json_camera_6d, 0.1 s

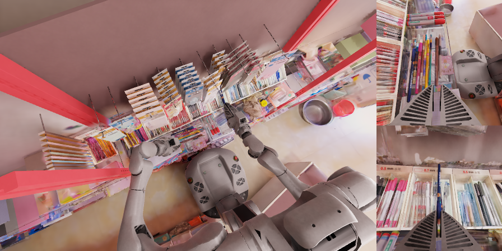R 232 -126 1050, -31 -73 61, 93 -37 3, 7. L -62 110 1027, 41 0 91, 35 92 -15, 14. Camera 1310, 0 -24 -97
{"right": {"position": [0.232, -0.126, 1.050], "rotation": [-0.203, -0.573, -0.794, 0.927, -0.373, 0.033], "gripper": 0.007}, "left": {"position": [-0.062, 0.110, 1.027], "rotation": [0.842, -0.380, -0.384, 0.347, 0.925, -0.155], "gripper": 0.014}}

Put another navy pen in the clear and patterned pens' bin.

{"right": {"position": [0.231, -0.127, 1.049], "rotation": [-0.201, -0.571, -0.796, 0.927, -0.373, 0.033], "gripper": 0.000}, "left": {"position": [-0.063, 0.108, 1.025], "rotation": [0.841, -0.378, -0.386, 0.347, 0.926, -0.150], "gripper": 0.014}}
